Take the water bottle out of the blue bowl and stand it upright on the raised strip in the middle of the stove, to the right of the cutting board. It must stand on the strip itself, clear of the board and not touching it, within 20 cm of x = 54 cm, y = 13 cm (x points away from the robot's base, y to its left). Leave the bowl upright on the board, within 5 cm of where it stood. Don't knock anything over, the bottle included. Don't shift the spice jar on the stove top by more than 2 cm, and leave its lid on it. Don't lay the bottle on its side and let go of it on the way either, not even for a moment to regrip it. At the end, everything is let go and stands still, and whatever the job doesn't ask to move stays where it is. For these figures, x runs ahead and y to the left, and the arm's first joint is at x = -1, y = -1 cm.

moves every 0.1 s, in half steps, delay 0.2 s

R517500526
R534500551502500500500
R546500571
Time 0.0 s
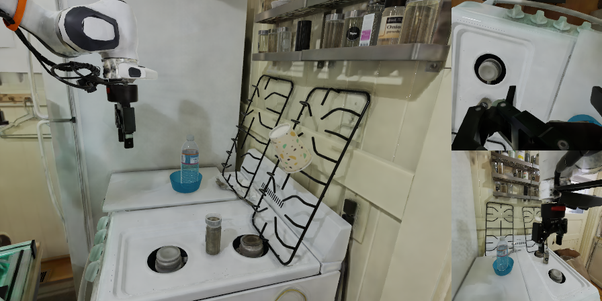C518 R434560418502600491451509587087e360464335

R559502584504502502500
R565502590
R567502590
R569502590502502500500
R569502594
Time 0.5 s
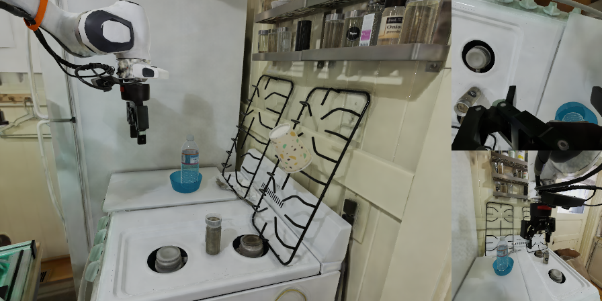C518 R441560430501600494450506586087e369462342

R567500590502502500500
R567500592504504500500
R567500592
R565500590
R567500592504502500500
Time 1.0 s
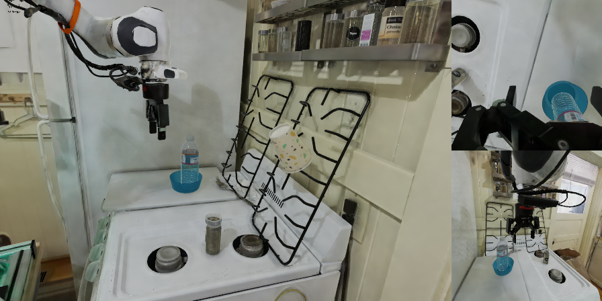C518 R451560446501600496450504587087e384463353

R567500592
R565498588
R563502586502504502500
R554504580
R548506571
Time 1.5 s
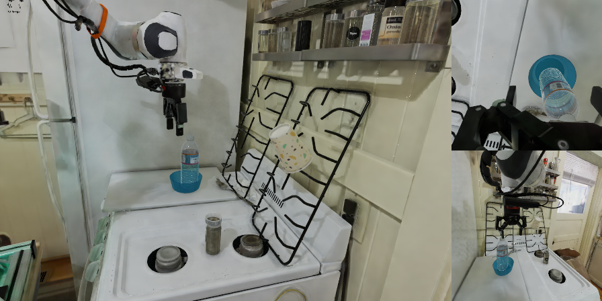C518 R462560461501600500450501587087e397467362

R540506561498502502500
R531502549
R523508533
R517512522
R510516512
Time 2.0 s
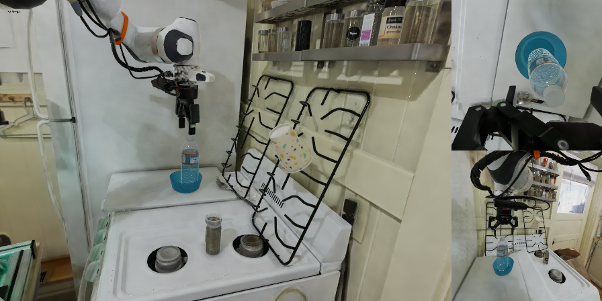C518 R468562471499600501450498587087e406472369

R508516508
R508516506
R508514506
R508514508
R508510508
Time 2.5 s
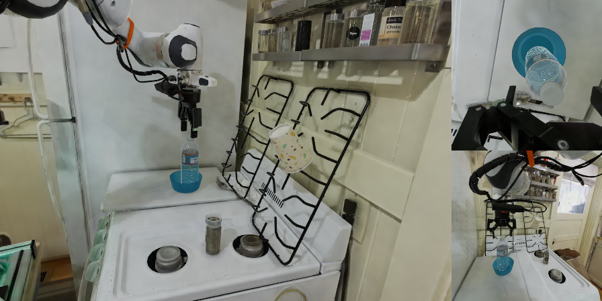C518 R469566473498600500450499587087e409474372

R510506508
R510502508
R510498506
R510498506
R510498506
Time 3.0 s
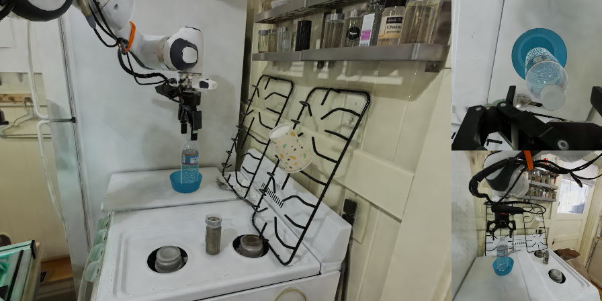C518 R469568473498600500450499587087e410475372

R508498506
R504500504
hold
hold
hold
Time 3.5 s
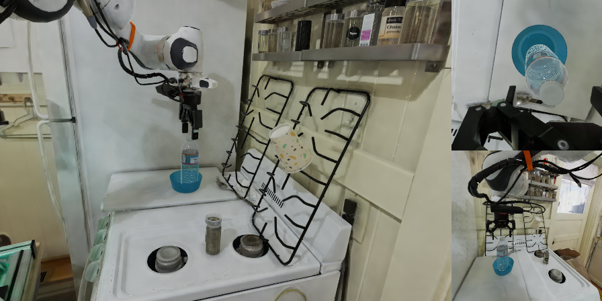C518 R470567474499600500451500587087e410475373

hold
hold
hold
R500500500500500500460
R500502500500500500460
R500502500500500500460
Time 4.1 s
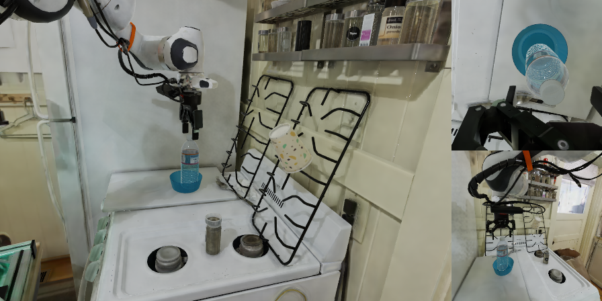C518 R470567474500600500451500587085e410475373

R500502500500500500460
R500500500500500500460
R500500500500500500460
R500500500500500500460
R500500500500500500462
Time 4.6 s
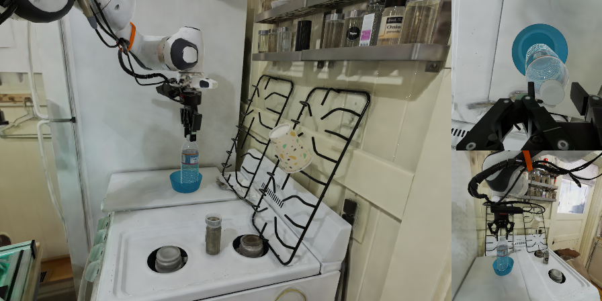C518 R470567474500600500451500587038e410475373

R500478500500500500472
R500458500500500500472
R500410500500500500472
R498368496
R494382494
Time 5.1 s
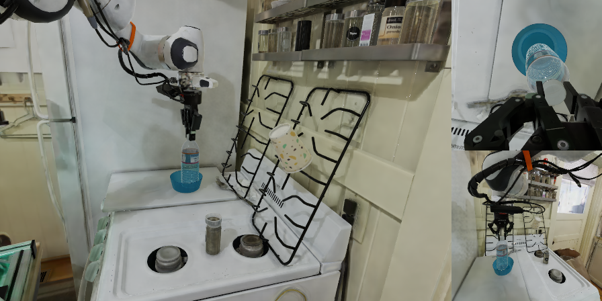C518 R471565474500600500451500587028e410475373

R490412492
R486452490
R484478490
R486486490
R486486490
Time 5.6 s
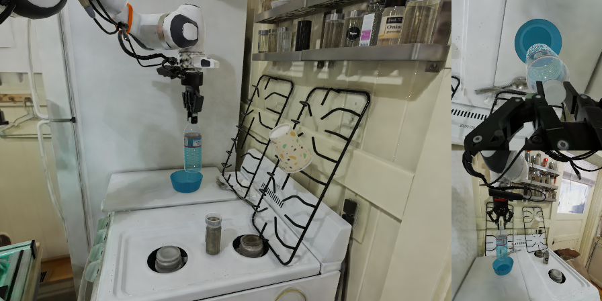C518 R472552475502600500452501588028e408474372

R488486494
R490486496
R494488496
R496492496
R498496498
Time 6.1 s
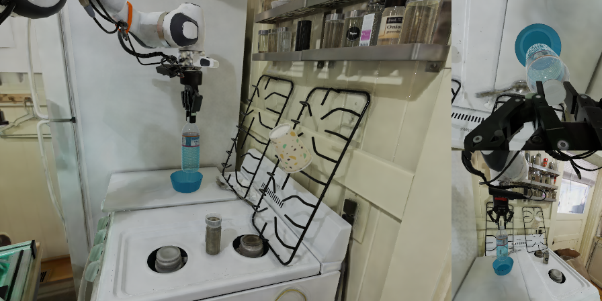C518 R470551474500600499452501588028e408474372

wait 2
R502504498
R502504498
R502504498
R500504498
R500504500
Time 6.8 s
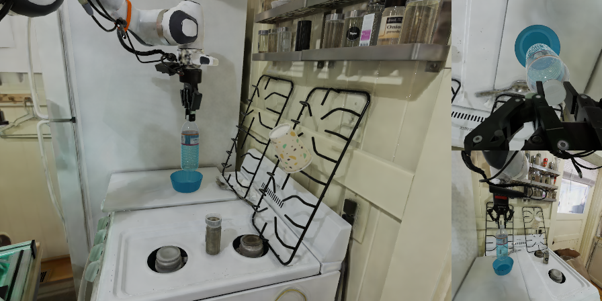C518 R470550474500600500451500587028e407473371

R498504500
hold
hold
hold
hold
R511500474
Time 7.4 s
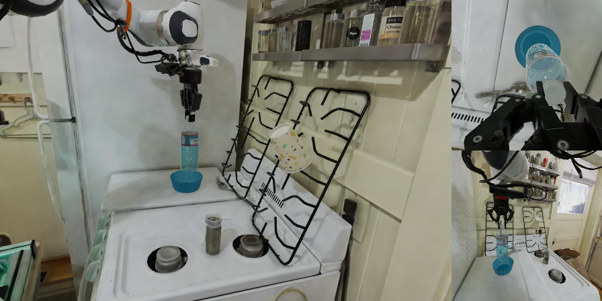C518 R470550473499600499451500587028e407473371

R518502443
R522500433
R524498419
R523494413
R518496421
R519496415
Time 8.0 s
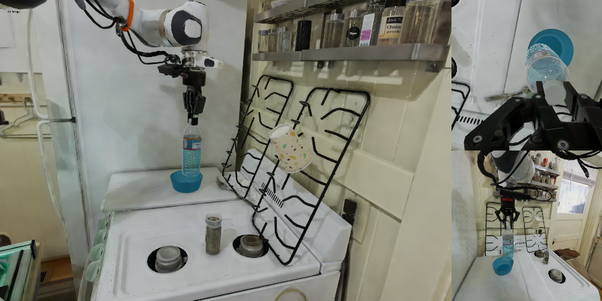C518 R474551464498600499451500587028e406471367

R521496413504500496490
R520496421504500496490
R520512423504500494490
R520530425504500494490
R516538433
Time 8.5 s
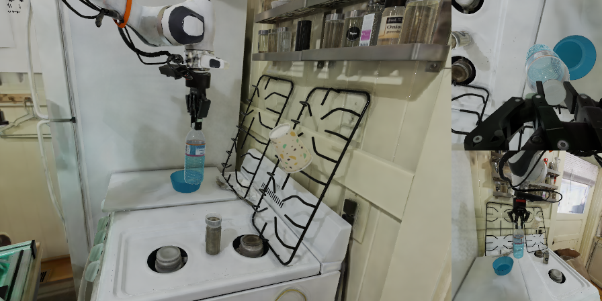C518 R478551449498600499452500587028e401467360

R512552444
R509554456
R507552468
R505544476
R505534482
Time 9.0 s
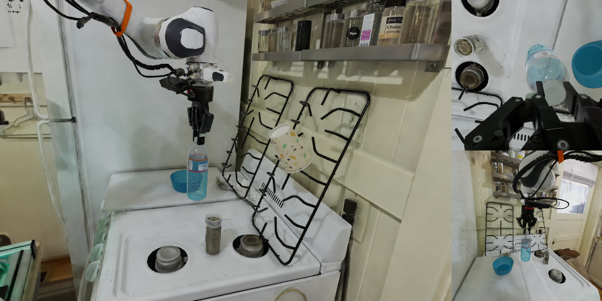C518 R481561438498600499452500588028e398465357

R506518488
R506514494
R506510498
R508510500
R508512500
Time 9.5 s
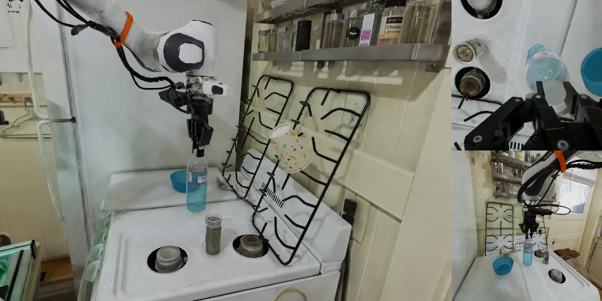C518 R481568435498600499452500588028e399465357

R508514500
R510514500
R510512502
R510506504
R512502504
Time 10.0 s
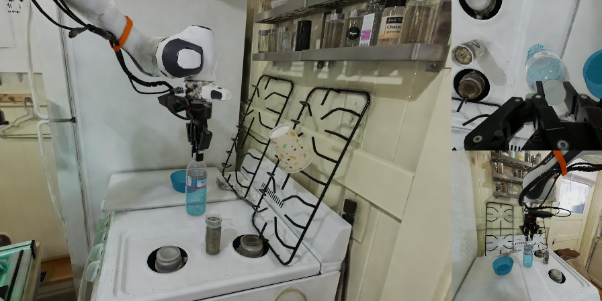C518 R480571434498600499452500588028e399465356

R510502504
R510502504
R508502504
R506502504
R502502504
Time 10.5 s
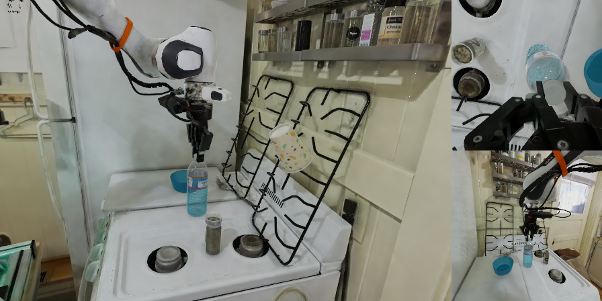C518 R481571434499600500452499588028e399465356

hold
hold
R500500502498500500540
R500500502498500500540
R502500500498500500540
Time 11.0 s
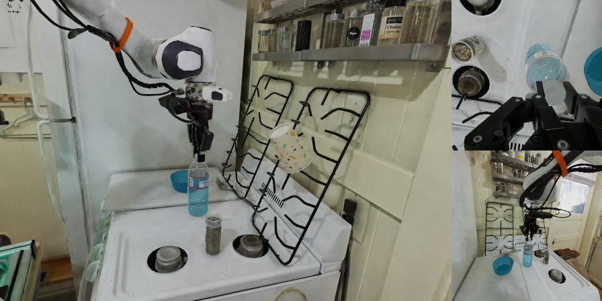C518 R482571435500600501452499587028e399465356

R502498500498500500540
R504470498498500500540
R504442498498500500534
R500404496498500502525
R494378492498500502516
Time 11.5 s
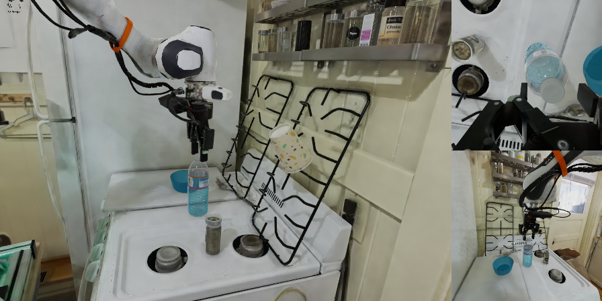C518 R482570435501600501451499587066e398465356

R490402492498500502508
R488436492
R484474492
R486496492498500506500
R486502494498500508500
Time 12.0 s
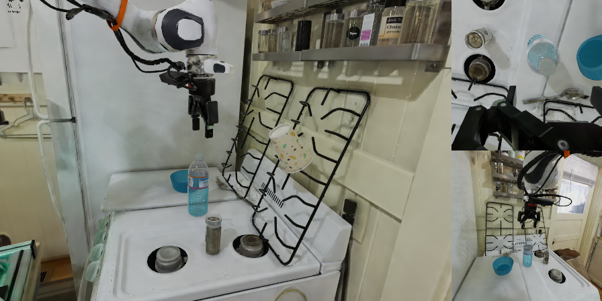C518 R484554436503600501452501587087e395464355

R486502494498500506500
R490500496
R492498500
R496498500
hold
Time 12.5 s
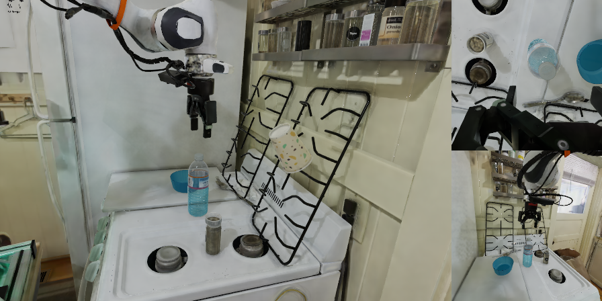C518 R482554435501600500452501587087e395464355

hold
hold
hold
hold
hold
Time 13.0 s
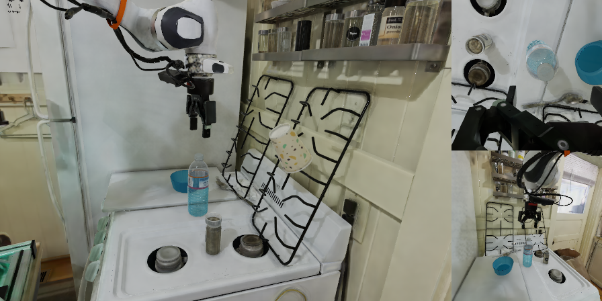C518 R482554435500600500451500587087e395464355

hold
hold
hold
hold
hold
